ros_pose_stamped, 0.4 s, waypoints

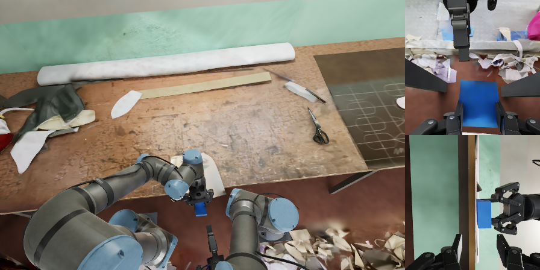R -6 -21 2, 99 15 2, -2 0 100, 53. L 88 14 23, -44 -4 -90, -9 100 0, 44. Camera -128 -5 1039, 51 -1 -86, -6 -100 -2
right_pose: {position: {x: -0.0061, y: -0.0211, z: 0.0020}, orientation: {x: 0.458, y: 0.532, z: 0.540, w: 0.465}}
right_gripper: {position: 0.0528}
left_pose: {position: {x: 0.0883, y: 0.0136, z: 0.0233}, orientation: {x: 0.045, y: -0.973, z: 0.008, w: 0.224}}
left_gripper: {position: 0.0441}

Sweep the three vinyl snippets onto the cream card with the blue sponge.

right_pose: {position: {x: -0.0062, y: -0.0214, z: 0.0018}, orientation: {x: 0.457, y: 0.532, z: 0.540, w: 0.465}}
right_gripper: {position: 0.0527}
left_pose: {position: {x: 0.1387, y: 0.0170, z: 0.0216}, orientation: {x: 0.045, y: -0.973, z: 0.008, w: 0.227}}
left_gripper: {position: 0.0036}
